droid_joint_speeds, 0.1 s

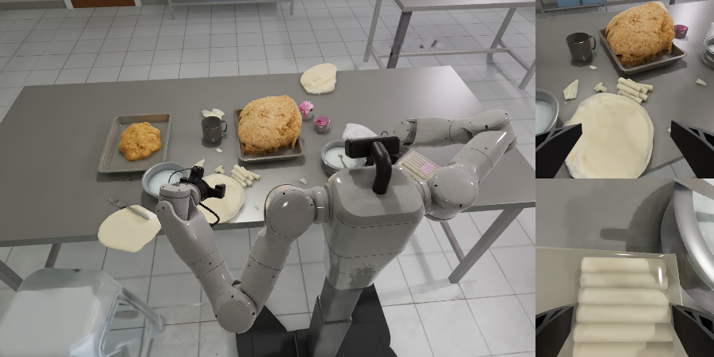R joints 15 -37 -52 -89 45 -1 47, 399 -216 23, -5 44 -90, 99 12 0, 76. L joints 130 -63 -167 -127 -15 50 -82, 257 423 237, 76 -30 -58, -36 -93 1, 90. Camera -529 318 1125, 66 -7 -75, -11 -99 0

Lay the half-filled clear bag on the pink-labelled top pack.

[0.15, 0.12, -0.04, -0.10, -0.04, 0.03, 0.09, 0.18, 0.00, 0.00, 0.00, 0.00, 0.00, 0.00, 0.00, 0.00]
